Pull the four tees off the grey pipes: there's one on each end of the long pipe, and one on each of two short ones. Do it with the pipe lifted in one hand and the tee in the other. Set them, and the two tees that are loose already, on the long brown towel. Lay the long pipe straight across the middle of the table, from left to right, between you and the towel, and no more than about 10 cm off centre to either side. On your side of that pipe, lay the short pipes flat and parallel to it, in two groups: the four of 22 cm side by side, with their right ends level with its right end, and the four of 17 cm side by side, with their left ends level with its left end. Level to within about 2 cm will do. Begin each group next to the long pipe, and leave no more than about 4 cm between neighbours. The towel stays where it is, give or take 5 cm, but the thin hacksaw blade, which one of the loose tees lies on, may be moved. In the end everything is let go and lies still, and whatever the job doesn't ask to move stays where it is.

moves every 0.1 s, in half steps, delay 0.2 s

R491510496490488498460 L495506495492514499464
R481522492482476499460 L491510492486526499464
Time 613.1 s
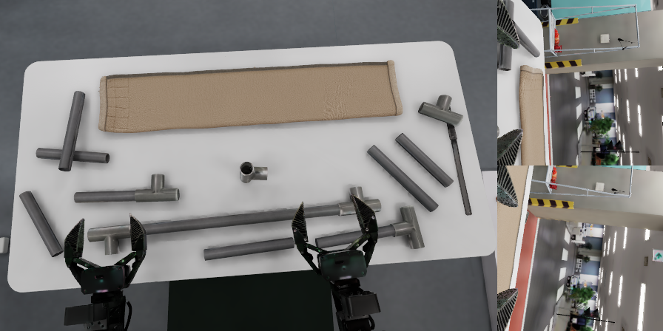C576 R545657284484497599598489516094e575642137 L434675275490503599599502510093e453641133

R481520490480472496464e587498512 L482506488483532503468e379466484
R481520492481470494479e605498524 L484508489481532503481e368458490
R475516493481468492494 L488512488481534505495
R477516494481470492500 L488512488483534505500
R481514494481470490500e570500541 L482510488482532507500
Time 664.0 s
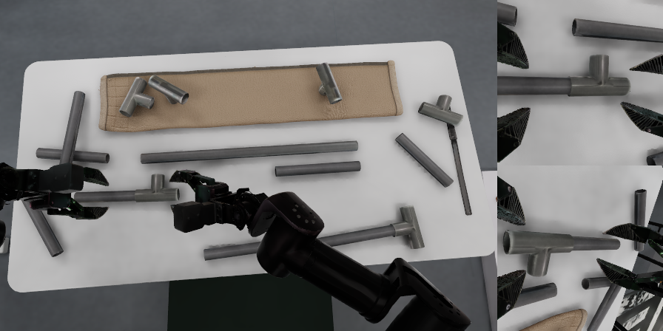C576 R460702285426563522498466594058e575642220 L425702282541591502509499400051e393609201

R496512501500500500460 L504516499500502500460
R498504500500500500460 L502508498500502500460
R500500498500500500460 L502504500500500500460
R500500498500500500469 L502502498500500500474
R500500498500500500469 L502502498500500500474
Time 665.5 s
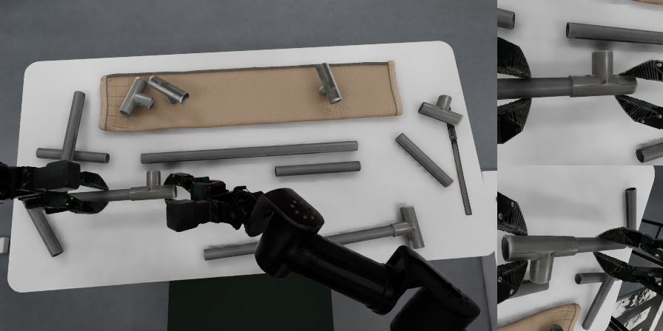C576 R459692285427564522498466594032e577638224 L426693282541591502509498400026e391606199

R498494502 L500496502
R498494502 L500496502
R498494502 L500496502
R498494502 L500496502
R498496500
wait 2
R506498501
R512498500
R522500502
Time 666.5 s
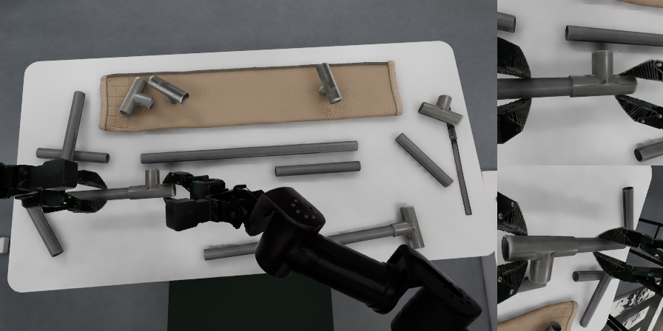C576 R459691285426564522498466594032e579638224 L426692282542591502508498400026e391605199

R532502504
R538504505 L492502501
R537506507 L488504500
R533508508e528492503 L486504499
R520504504e519492506
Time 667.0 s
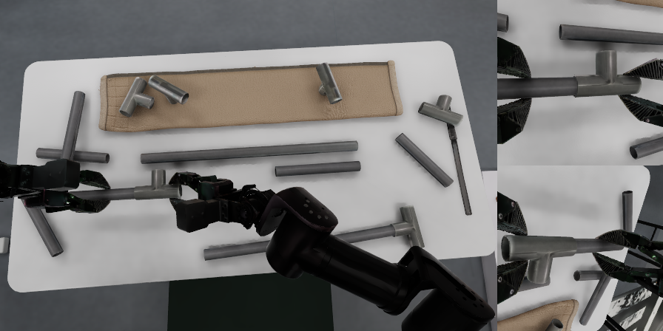C576 R465690286426563522498465594032e583638224 L426691282542591502508499400026e391605199

R518504501
R516504499
R518506499
R518508499
R514506501
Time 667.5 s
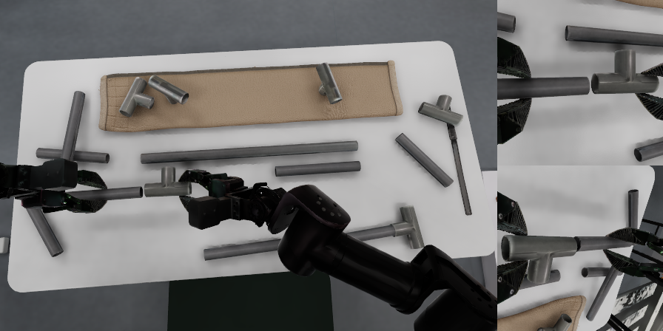C576 R469690286426563522498465594032e587637224 L426692282541591502508499400026e391605199

R506506499
R502506498
R502506498
R504506499
R504506499
R502506498
R502504498
R502504498
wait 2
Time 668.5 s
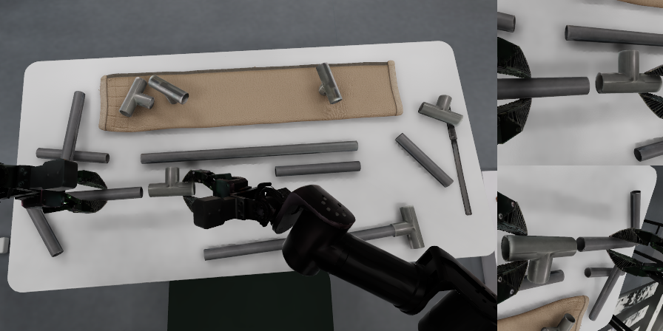C576 R471690286426564522498465594032e589637224 L426692282542591502508499400026e391605199

hold
R516500515500506500490
R531500528500512502490
R545498543500520502490
R550498548500522502490
R550496550502522502490
R551496552502524500490
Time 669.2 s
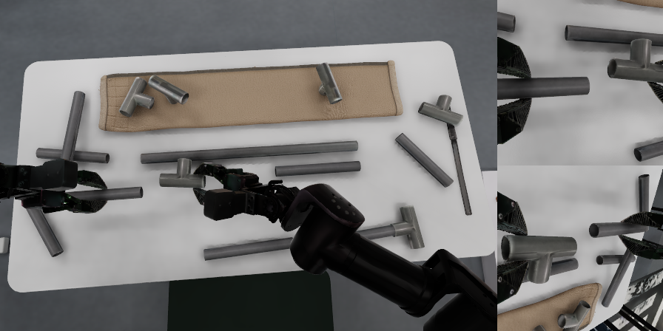C576 R479691293429563530509466594032e591637222 L426692282542591502508499400026e391605199

R552496550500524500490
R550496548500522502490
R552496550502522502490 L515500507
R554498551502524502490 L530502512502500500490
R556500551500524502490 L546500517506502499490
